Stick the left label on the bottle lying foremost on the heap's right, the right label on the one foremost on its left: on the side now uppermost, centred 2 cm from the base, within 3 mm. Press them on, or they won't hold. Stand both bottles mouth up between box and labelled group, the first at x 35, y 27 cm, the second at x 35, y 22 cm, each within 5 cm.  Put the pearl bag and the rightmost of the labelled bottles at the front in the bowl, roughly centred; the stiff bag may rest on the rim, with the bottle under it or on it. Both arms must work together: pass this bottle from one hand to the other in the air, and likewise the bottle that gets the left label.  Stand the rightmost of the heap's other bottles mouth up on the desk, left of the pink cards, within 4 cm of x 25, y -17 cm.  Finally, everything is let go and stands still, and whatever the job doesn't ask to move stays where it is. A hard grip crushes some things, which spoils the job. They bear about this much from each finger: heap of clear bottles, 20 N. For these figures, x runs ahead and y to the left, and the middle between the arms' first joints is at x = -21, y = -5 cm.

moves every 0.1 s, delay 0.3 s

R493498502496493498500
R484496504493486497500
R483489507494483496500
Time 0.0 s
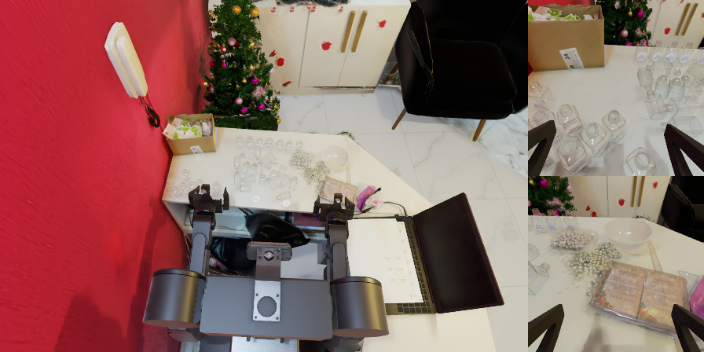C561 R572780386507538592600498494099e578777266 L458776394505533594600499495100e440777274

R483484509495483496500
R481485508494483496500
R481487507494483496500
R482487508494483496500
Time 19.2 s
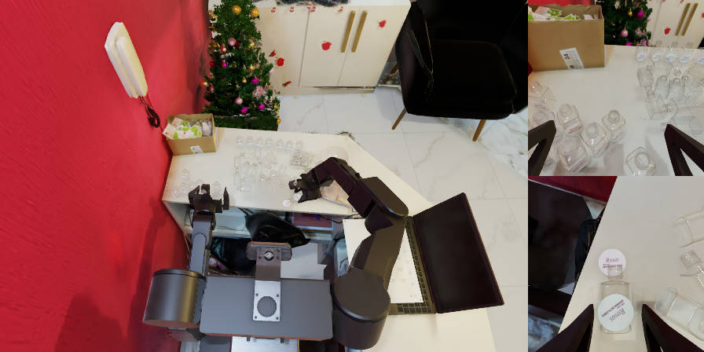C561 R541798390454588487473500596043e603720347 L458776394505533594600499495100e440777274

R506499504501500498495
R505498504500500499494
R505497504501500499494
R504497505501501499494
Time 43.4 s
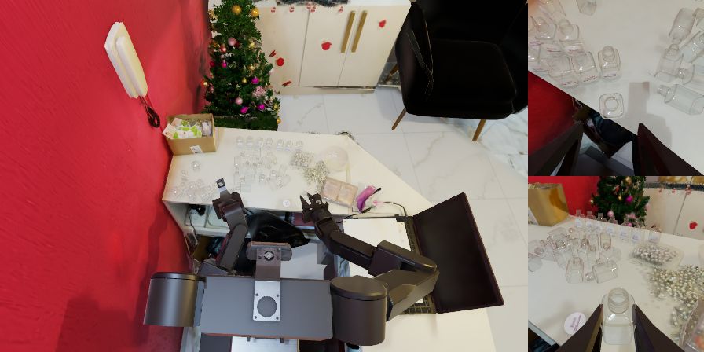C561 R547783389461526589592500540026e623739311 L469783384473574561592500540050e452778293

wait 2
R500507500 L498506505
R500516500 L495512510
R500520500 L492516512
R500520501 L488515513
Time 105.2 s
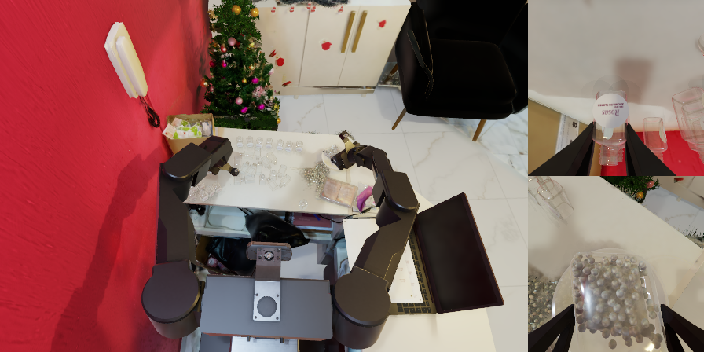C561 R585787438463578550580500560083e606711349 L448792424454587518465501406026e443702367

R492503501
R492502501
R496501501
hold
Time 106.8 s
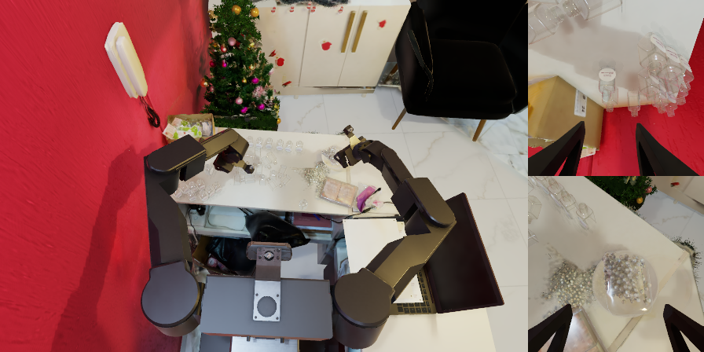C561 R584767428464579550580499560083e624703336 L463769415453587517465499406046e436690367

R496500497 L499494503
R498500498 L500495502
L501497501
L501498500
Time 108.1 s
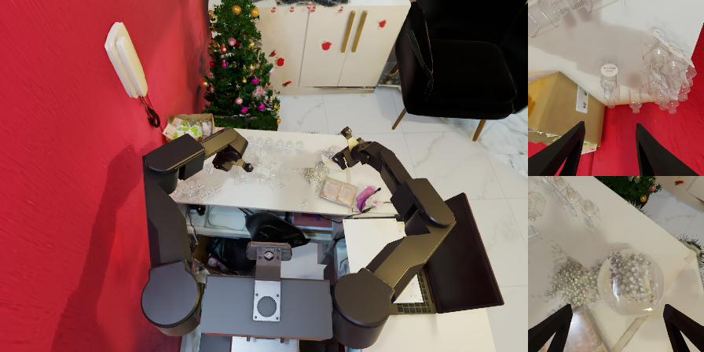C561 R583768427463579549579499561083e624703335 L462768415453586518465500406046e435689367

hold
hold
hold
hold
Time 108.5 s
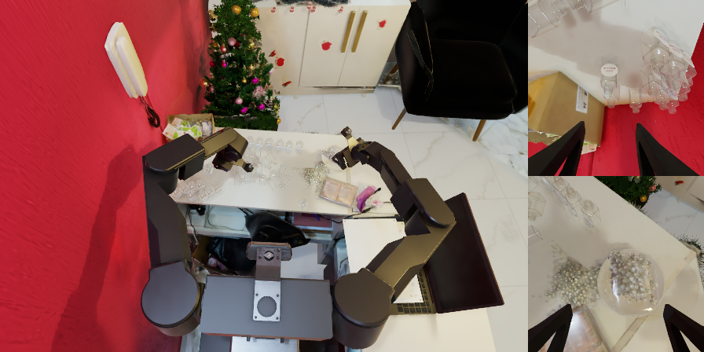C561 R583768427463579549579499561083e624703335 L462768415453586518465500406046e435689367

hold
hold
hold
hold
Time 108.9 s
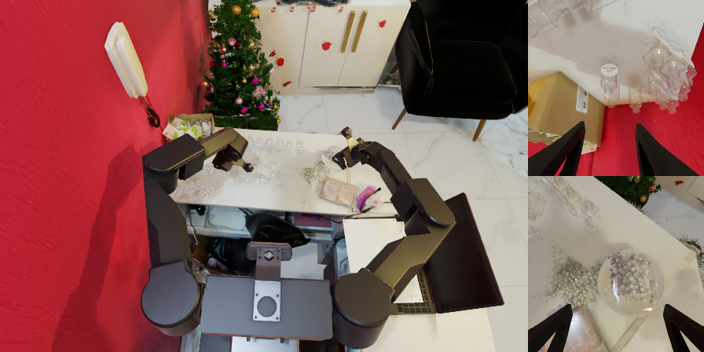C561 R583768427463579549579499561083e624703335 L462768416453586518465500406046e435689367

done
